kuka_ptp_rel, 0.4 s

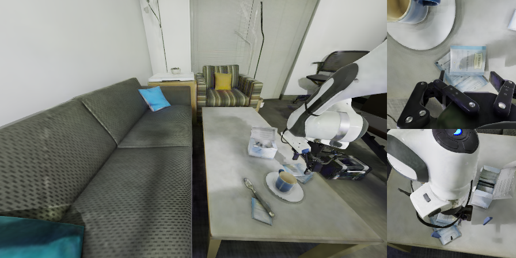R joints 16 88 -25 -77 53 151 70, 571 -105 37, -7 -3 -100, 96 -29 -6, 88. Camera 266 471 521, 83 -13 -54, -17 -99 -2

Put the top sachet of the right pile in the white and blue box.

PTP_REL {A1 -1.03, A2 1.80, A3 0.53, A4 2.45, A5 -1.97, A6 -0.02, A7 1.96}
